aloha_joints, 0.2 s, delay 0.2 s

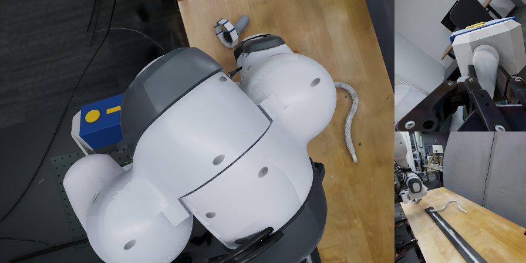R joints 20 26 5 -140 25 77 60, 76 187 209, -100 2 4, -2 64 -77, 30. Camera 181 98 900, -1 4 -100, 97 -24 -2
[0.355, 0.454, 0.094, -2.439, 0.441, 1.341, 1.040, 0.34]

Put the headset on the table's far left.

[0.351, 0.443, 0.092, -2.442, 0.445, 1.333, 1.042, 0.01]
